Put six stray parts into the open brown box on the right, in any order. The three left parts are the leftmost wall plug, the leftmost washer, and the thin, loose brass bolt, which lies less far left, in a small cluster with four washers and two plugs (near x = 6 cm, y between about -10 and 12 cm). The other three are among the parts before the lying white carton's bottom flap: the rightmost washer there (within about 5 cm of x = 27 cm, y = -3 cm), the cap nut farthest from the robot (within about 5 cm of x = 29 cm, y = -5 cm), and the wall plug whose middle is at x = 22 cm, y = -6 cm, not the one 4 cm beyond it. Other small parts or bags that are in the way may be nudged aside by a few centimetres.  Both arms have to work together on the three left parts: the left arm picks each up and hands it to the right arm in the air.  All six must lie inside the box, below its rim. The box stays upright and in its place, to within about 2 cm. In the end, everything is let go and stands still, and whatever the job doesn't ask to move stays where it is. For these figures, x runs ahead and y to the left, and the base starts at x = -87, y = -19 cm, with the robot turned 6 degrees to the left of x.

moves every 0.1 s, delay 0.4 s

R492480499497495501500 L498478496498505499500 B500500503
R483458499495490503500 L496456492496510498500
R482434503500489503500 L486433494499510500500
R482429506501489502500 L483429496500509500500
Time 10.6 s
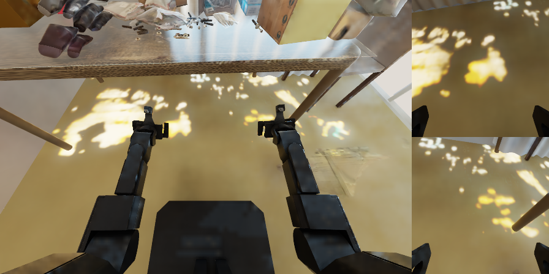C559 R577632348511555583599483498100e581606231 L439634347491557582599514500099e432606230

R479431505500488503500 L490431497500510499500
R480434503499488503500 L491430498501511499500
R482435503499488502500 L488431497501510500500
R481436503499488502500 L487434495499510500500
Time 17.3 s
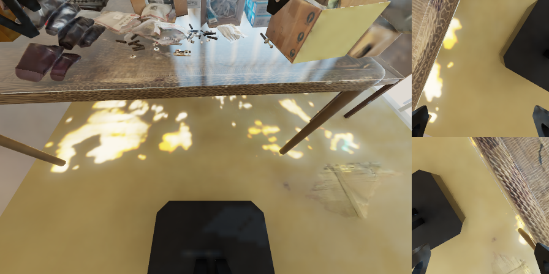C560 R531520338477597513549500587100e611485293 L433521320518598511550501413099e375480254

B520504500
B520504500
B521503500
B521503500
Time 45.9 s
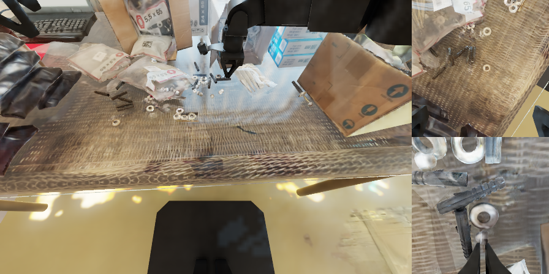C560 R518582363499600501503499600005e567503314 L433524317518598511550501413099e376483251

R504500500
R502500500
hold
hold
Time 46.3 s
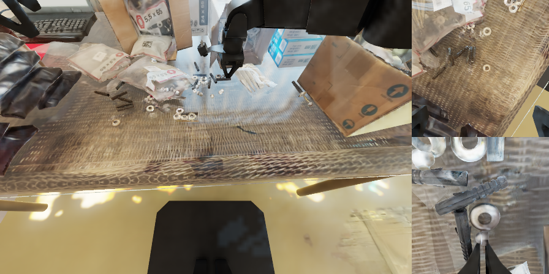C560 R519583363500600501503499600005e568504314 L433524317518598511550501413099e376483251

R500500500499499500522
R500500500499499500522
R499500501500501500512
hold
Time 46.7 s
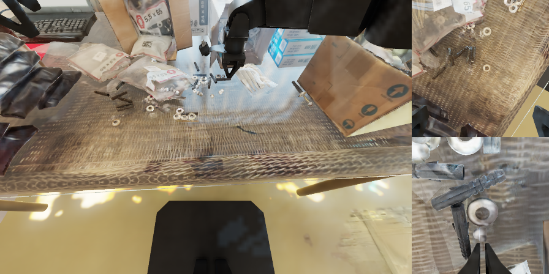C560 R520583364500600501504499600005e568504314 L433524317518598511550501413099e376483251

hold
hold
hold
R496500500
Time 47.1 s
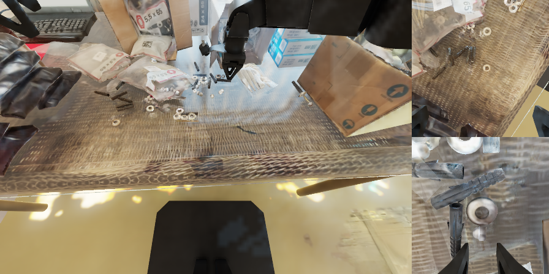C560 R520583364500600501504499600026e568504314 L433524317518598511550501413099e376483251

R493500499
R490500499
R488501498
R489501499
R491501499
R494502500
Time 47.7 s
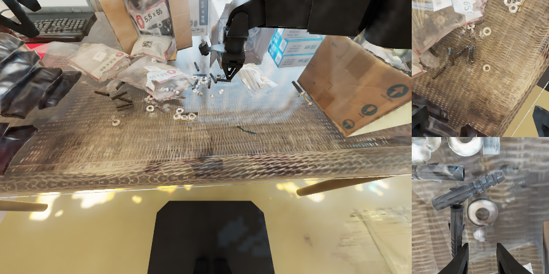C560 R519583363500600501504499600026e568504314 L433524317518598511550501413099e376483251

R496503500
R497503500
R498502500
R497502500
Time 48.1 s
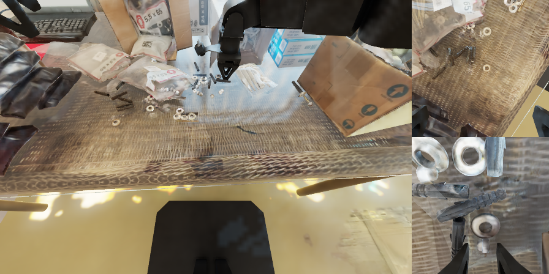C560 R516583363500600501504499600026e566505315 L433524317518598511550501413099e376483251

R498502500
R498502500
R498502499
R498502499
R498502499
R498502499
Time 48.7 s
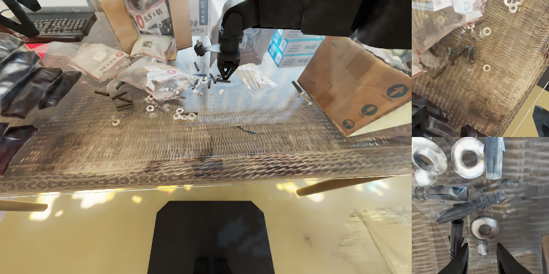C560 R516583363500600501504499600027e565505315 L433524317518598511550501413099e376483251

R498502499500499500474
R498502499500499500474
R500501499500500500488
R501501499500500500492
R502501499500500500492
R502501500500500500492
R502501499
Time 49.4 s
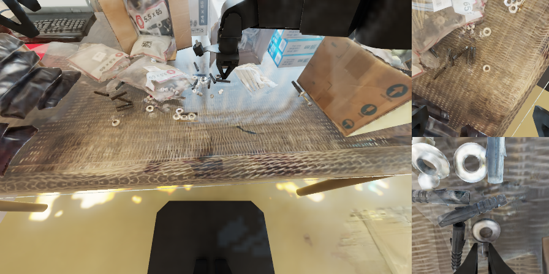C560 R515583363500600501504499600009e565505315 L433524317518598511550501413099e376483251

R502501500
R502501499
R502501499
R503501499
R503501500
R502501499
hold
R505478495
R507455491
R512438487501500501492
R517428490504503502492
R526443479503505502492
R533457469502507503492e547459471
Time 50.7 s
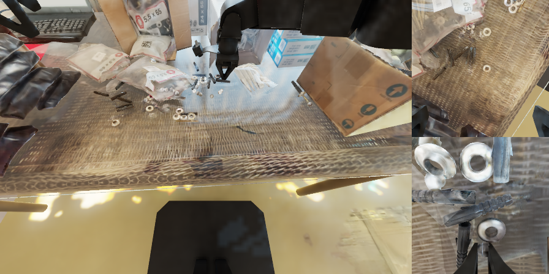C560 R515583362501600499505501600009e565505315 L433524317518598511550501413099e376483251

R533470466501506503492e545466471
R533476471502506500492
R527483472501506502492
R519489480
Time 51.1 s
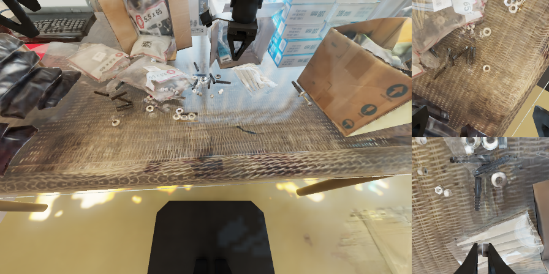C560 R521561356499600501510499599009e577490309 L433524317518598511550501413099e376483251

R521487480500504501492
R523482480501507501492
R530479474502507502492
R522485482501504502492
